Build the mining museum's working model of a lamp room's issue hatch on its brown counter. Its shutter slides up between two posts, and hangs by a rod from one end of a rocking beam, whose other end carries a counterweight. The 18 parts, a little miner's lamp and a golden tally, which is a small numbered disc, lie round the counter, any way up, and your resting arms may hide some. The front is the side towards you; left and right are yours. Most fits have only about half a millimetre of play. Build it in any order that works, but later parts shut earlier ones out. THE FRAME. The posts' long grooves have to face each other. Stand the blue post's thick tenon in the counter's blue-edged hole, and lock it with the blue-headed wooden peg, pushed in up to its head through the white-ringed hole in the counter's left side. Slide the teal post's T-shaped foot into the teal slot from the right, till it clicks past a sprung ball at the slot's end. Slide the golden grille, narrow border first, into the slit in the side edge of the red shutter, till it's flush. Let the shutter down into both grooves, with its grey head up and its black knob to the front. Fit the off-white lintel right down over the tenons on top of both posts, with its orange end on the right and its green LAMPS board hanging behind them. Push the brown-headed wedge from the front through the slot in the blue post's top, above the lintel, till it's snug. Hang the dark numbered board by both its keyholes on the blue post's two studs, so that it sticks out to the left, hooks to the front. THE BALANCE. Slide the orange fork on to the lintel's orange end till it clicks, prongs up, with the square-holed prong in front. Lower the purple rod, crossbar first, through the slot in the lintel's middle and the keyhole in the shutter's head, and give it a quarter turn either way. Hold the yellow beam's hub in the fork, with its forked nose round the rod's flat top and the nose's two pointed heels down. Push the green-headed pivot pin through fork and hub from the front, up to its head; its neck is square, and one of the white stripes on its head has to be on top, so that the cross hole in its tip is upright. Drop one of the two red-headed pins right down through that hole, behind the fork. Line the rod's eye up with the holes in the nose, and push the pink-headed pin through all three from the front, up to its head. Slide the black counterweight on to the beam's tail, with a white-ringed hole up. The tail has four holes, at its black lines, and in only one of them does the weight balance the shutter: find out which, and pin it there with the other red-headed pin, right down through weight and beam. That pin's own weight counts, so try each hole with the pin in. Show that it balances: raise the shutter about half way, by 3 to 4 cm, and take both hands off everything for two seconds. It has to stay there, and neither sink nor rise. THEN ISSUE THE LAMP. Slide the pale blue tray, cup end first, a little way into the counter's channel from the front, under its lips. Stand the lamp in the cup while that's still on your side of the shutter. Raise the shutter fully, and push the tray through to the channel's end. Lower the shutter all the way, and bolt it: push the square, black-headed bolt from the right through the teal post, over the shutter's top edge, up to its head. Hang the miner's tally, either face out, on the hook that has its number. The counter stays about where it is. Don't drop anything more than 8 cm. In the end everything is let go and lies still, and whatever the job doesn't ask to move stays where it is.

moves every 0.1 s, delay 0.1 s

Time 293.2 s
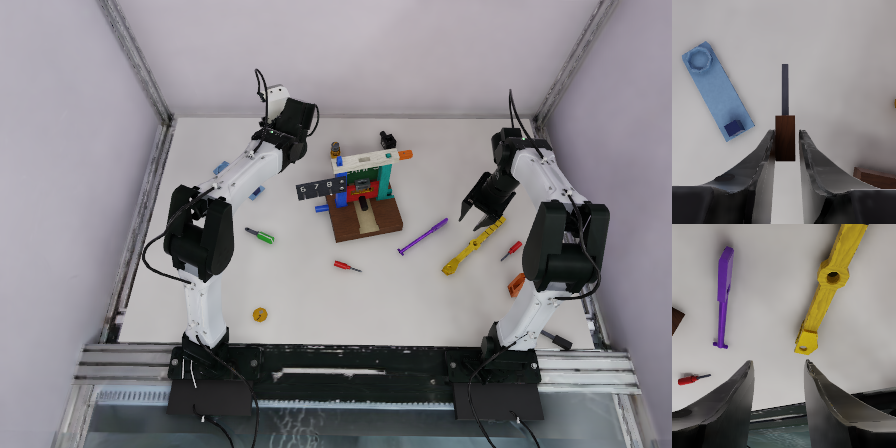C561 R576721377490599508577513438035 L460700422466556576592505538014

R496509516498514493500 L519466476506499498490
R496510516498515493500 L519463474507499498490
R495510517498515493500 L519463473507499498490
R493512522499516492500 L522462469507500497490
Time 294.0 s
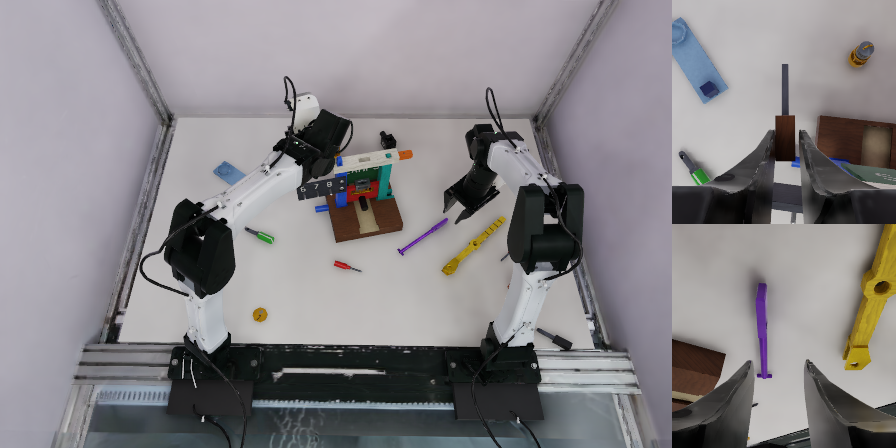C561 R569728386498600504562505421035 L477691408473554579595501532014

R496509512499506494500 L514468472507499497490
R499506506499504495500 L514468470507499497490
R504501503500503496500 L512469469507499497490
R506499503501503496500 L515468463507499496490
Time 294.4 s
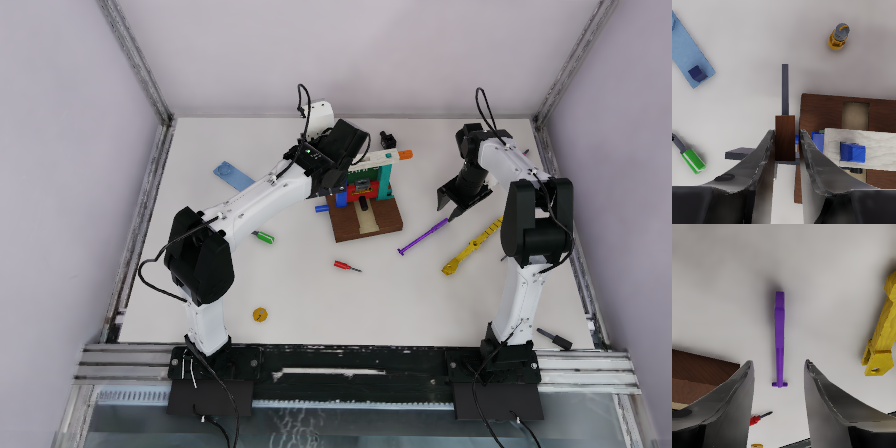C561 R567730388500600503559503419035 L486687399476553582596499528014

R506499503501502496500 L511471469507499496490
R505499503501502496500 L511474469507499496490
R505499502501502496500 L511479470507499497490
R504499502 L516482466506500497490
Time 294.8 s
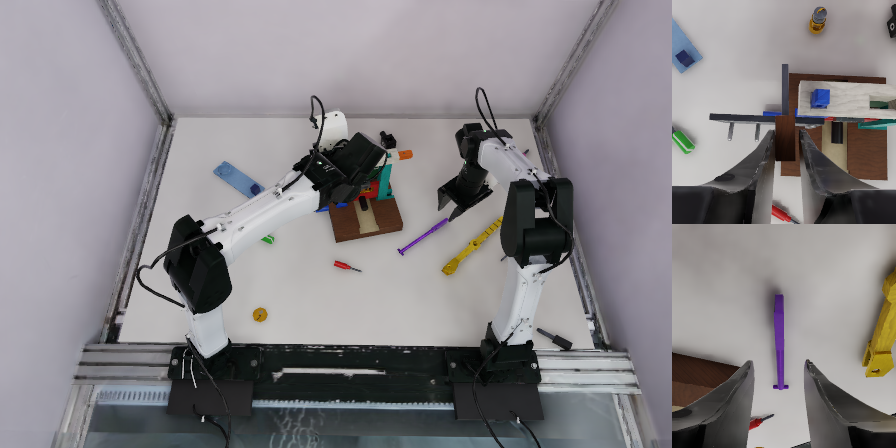C561 R567730389502600504558502418035 L493684391481551584597496525014

R503499501 L512484470506500498490
L508493477504500500490
L502499485503499501490
L501504489503498502490
